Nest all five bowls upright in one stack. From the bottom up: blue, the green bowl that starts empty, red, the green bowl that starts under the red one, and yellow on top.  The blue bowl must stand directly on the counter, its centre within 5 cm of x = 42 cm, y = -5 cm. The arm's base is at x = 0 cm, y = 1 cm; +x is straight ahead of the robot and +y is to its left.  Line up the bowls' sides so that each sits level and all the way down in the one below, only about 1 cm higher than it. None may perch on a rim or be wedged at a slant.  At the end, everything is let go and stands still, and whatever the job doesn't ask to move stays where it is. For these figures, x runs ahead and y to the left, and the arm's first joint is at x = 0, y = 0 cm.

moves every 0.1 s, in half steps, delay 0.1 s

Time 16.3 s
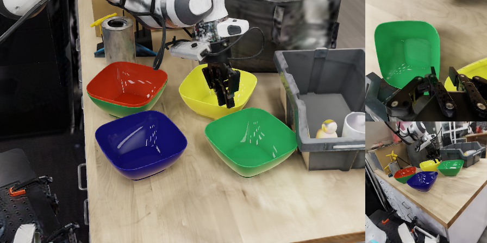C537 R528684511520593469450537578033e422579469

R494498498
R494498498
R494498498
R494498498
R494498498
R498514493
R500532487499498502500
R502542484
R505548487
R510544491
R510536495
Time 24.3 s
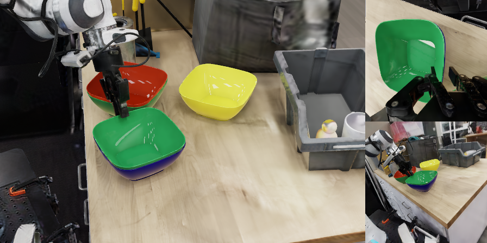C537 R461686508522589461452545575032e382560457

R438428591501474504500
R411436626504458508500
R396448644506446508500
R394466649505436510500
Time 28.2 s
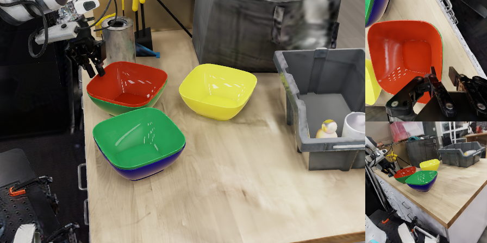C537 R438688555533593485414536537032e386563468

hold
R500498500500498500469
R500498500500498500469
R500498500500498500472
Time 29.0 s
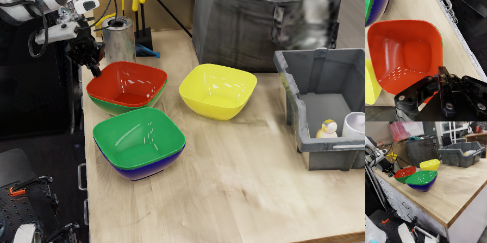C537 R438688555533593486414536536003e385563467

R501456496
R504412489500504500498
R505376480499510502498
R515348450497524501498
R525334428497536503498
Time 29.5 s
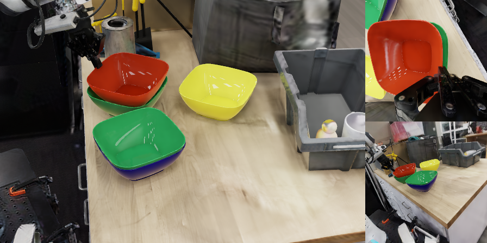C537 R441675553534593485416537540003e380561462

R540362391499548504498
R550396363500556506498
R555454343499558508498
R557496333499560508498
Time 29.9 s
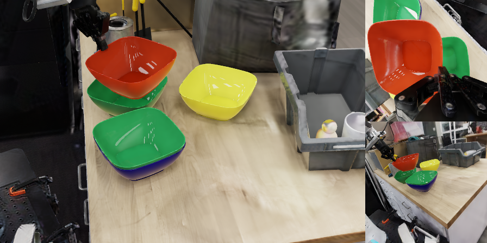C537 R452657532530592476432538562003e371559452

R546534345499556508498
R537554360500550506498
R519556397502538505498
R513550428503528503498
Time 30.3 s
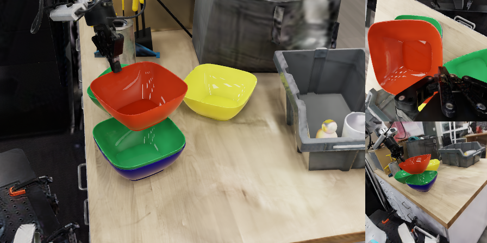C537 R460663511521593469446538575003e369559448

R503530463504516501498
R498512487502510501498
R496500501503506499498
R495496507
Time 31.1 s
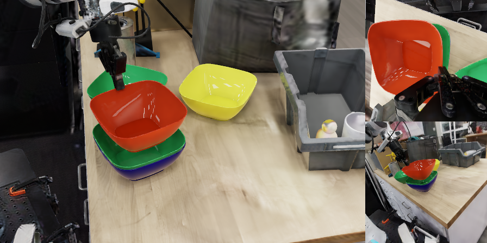C537 R461667506519593469452537579003e369559448

R494500504
R494500504
R494500504
R495500502
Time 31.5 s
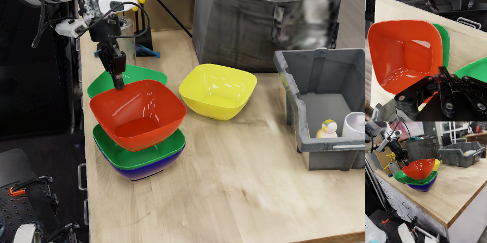C537 R461666506520593469452537580003e369559448

R497500503
hold
hold
hold
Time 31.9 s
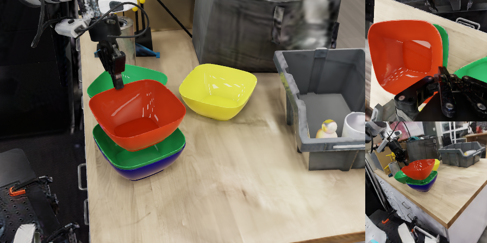C537 R460667507519593469452536580003e369559448

hold
R500526500
R500554500
R500580500
R504598501
R509590499
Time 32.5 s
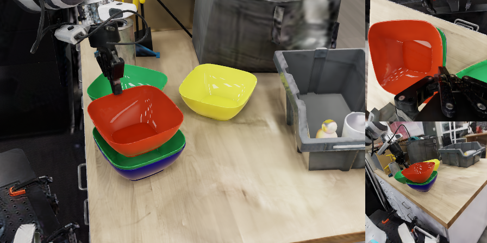C537 R458674507517594470452535580003e372559449

R513576498
R516554497
R518540498
R518528496498500495530
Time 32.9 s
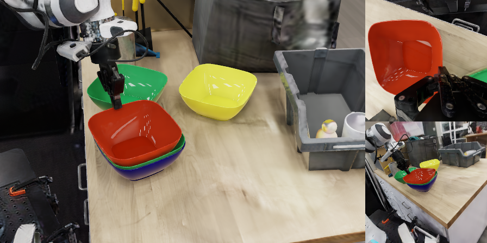C537 R458683507517594469452535580003e376559452

R514522496499500496530
R514518496499498497527
R514514496499498497518
R514512496499498496510
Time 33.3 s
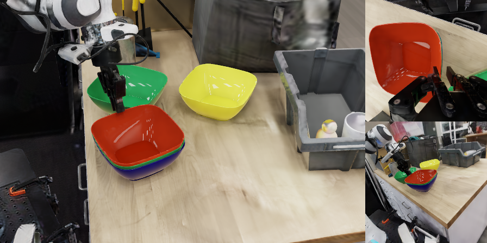C537 R458684507516594469452535581031e377559453

R514512496
R514512496
R512512496
R507510498
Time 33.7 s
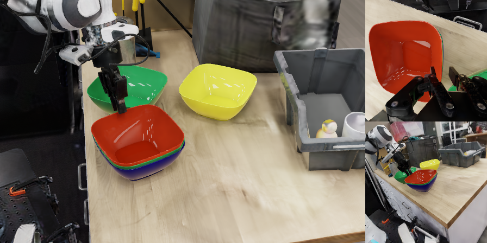C537 R460685507518593469453536580033e378559453

R503506499
hold
hold
hold
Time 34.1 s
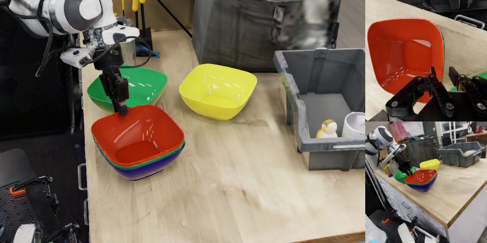C537 R460686507518593469452536580033e378559454

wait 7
R495474507
R490450516
R469438553499488502500
R446432587499476504500
R421448627498456506500
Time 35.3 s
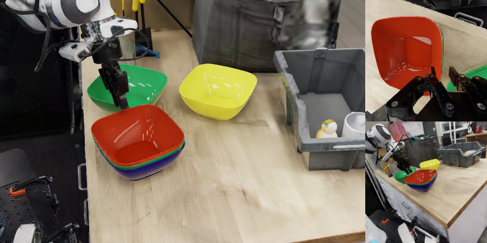C537 R459680512523593470450537578033e376559453

R407466650497442508500
R402488658495432509500
R403504661495430509500
R421524652495436509500
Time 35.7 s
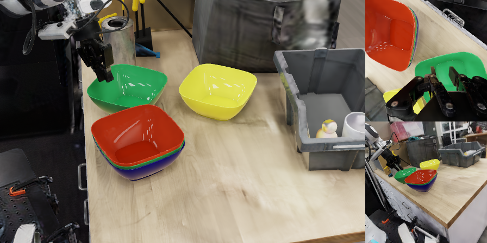C537 R445675534532592479429538558033e374559455

R436538645495444509500
R464550615495458509500
R481558589495470507500
R496546558495482507500
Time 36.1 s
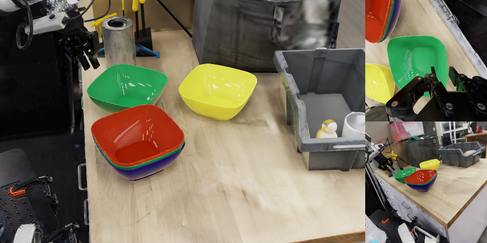C537 R436680551535592486417538540033e378560461

R502530537498490506500
R501516526498496506500
R502506520
R503502516
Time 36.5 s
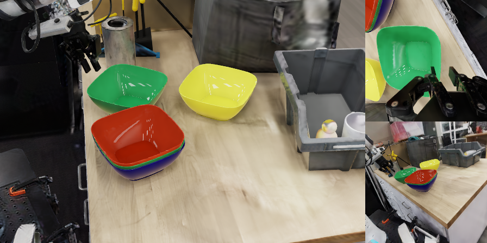C537 R436683554534593486415537537033e382562465

R502502513
R501504509
R500504506
hold
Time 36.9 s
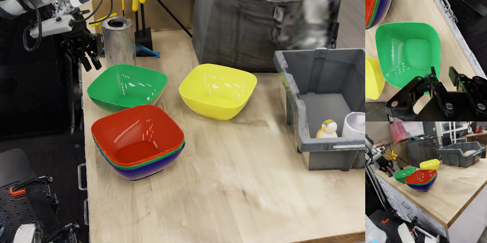C537 R436684556534593487414536536033e383562466

hold
R499498496
R499498496
R499498496
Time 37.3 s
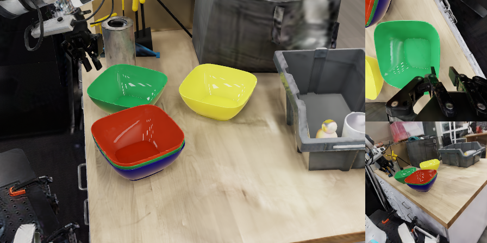C537 R436684556533593486414536536033e384562467

R499498496
R499498497
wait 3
R504514495
R509530493
R513542492
R515548493
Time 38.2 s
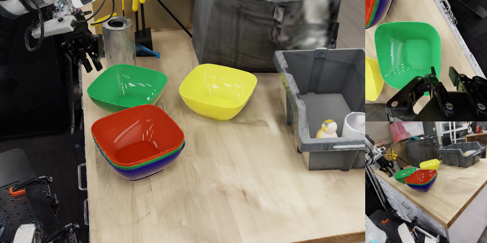C537 R437686555533593484414536536033e385563467

R514546496
R511540500
R508530503505500498468
R505522504506500496468
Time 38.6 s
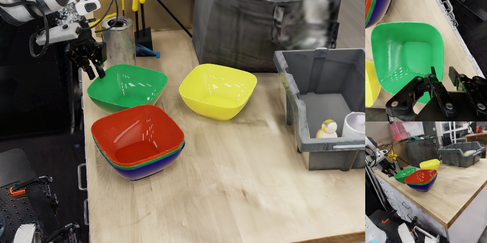C537 R439690554532593483413536535029e387563469

R504518506508500496471
R502516505508500496481
R503516503507500498490
R503516503505502498500
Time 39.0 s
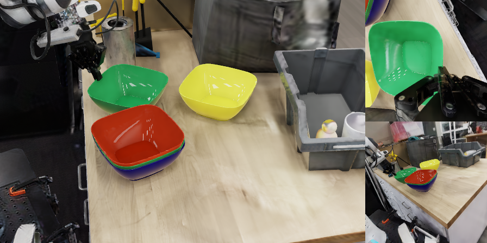C537 R439691554533593484413536534003e387563469

R503496503505502498500
R503478503505502498500
R506440506505510498498
R509402510505516498498
R515364495505526498498
R517340481503530499498
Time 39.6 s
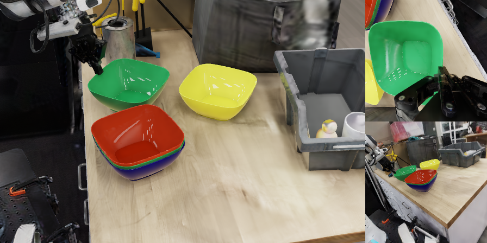C537 R441681555532593483416537541003e384562466

R526352437503536499498
R539374401503542499498
R552416366502546501498
R559450345502548501498
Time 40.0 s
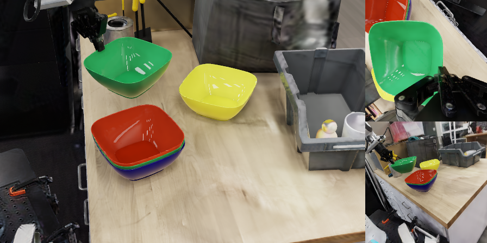C537 R446660544529593477427537557003e377560458

R558488334502546501498
R553514330503544499498
R544534346503538499498
R535546364503534499498
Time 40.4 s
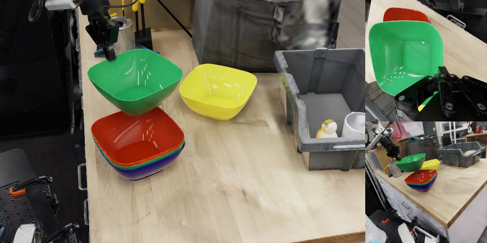C537 R456659520522593469440537571003e372559450

R524546400506526496498
R520544426506520494498
R510530459505514493498
R505516479505508493498
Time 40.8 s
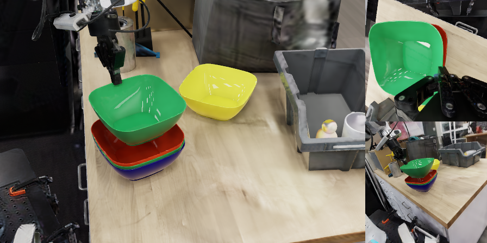C537 R459666507516593467448536577003e370559448

R505506491505506491498
R508502496505504491498
R508502496505504491498
R506502496505504493498
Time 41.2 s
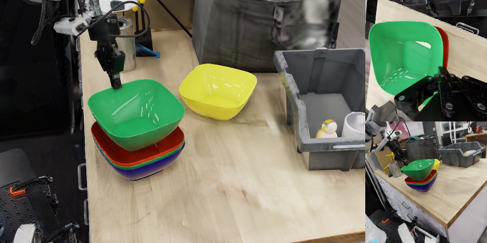C537 R459666506517593468449536578003e369559447

R506502496502502494498
R504500495
hold
hold
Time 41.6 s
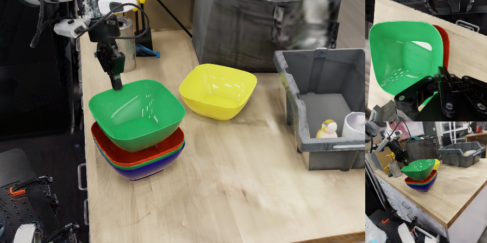C537 R460666506518593469451535579003e368559447

hold
hold
hold
hold
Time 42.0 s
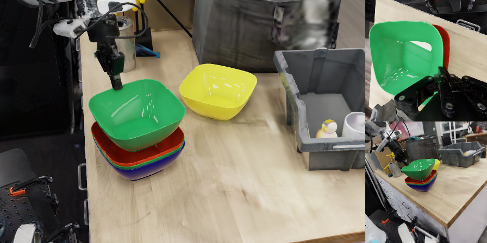C537 R460666505519593469451536579003e368559447

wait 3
R497536503
R494570506
R494588506
R494594504
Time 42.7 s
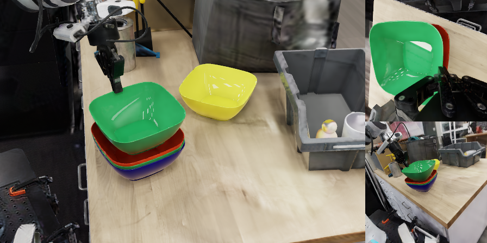C537 R459672506520593469451537579003e370559448

R499576502
R503558503
R503536503500500500530
R502520505500500500530
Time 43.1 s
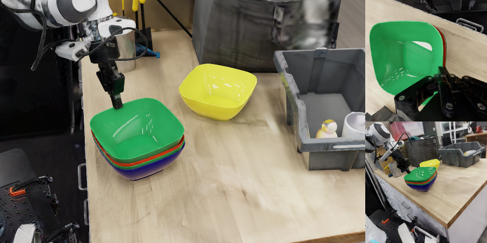C537 R459682506519593469450537579006e374559451

R501510504500500500527
R501508503502502501518
R501508503502502501509
R499508502
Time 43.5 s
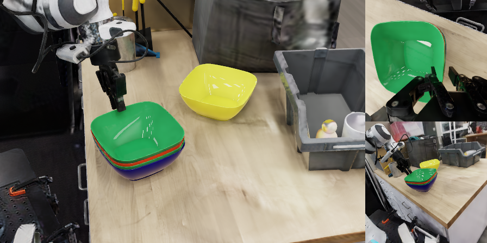C537 R459682506520593469451537579033e375559452

R497508501
R497506501
R499504502
R500502500
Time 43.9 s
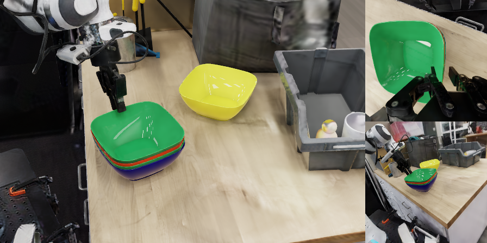C537 R459683506520593469451537579032e376559452

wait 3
R495476509
R490454516
R512442551500492500500
R531434581499484502500
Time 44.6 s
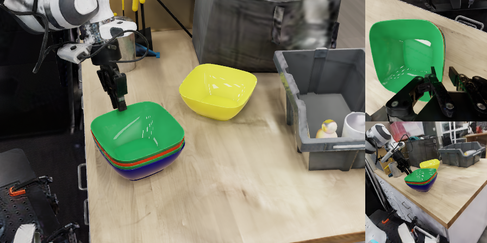C537 R460681508521593470451537579032e376559453

R559448614496468505500
R583470633495458507500
R603496642493450508500
R616514645491446507500
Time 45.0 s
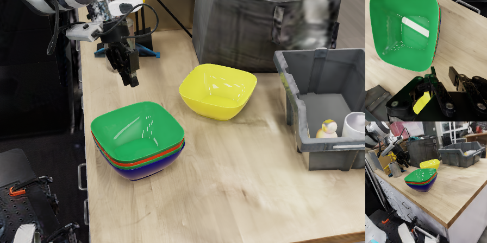C537 R470673525527593476438536570032e383561457

R624528648492444506500
R629534651494444504500
R623542639495450502500
R617544626495456502500
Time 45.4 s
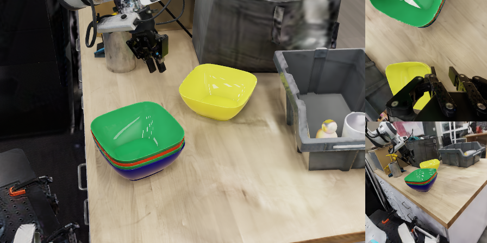C537 R489677546532593483421536549032e401568469

R595546597495468502500
R576544573496476501500
R551530548496484501500
R530514530496490499500
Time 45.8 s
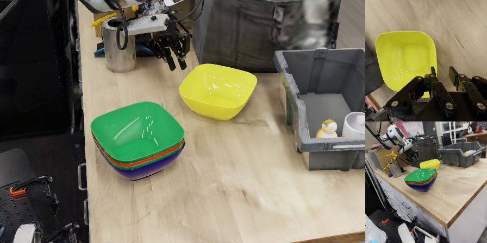C537 R498684555532594485416535541032e411574475

R517500519496492499500
R511494512496494499500
R507492509496494499500
R506494508496494499500
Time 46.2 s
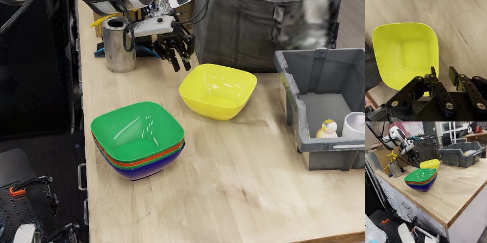C537 R500684557533594486415535539032e413576477

R504498506496496499500
hold
hold
R501500496
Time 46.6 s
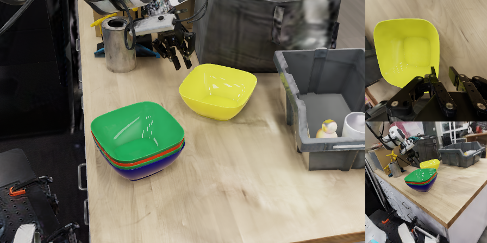C537 R501684558533593486415536538032e413577478

R499498496
R499498496
hold
hold
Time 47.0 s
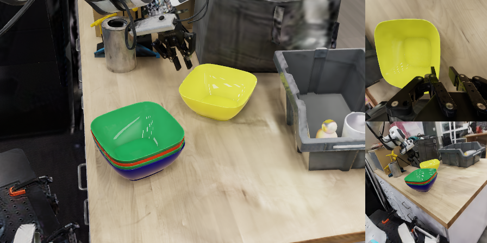C537 R501684557533593485415536538032e413577478

hold
R503516492
R507532486500498500500
R510542484
R510548489
R510542495
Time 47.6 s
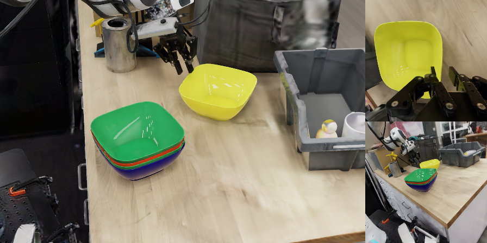C537 R502688555533593483415537537032e414578479

R507534498
R506522502504498499469
R503514503505498498469
R502510505507500498472
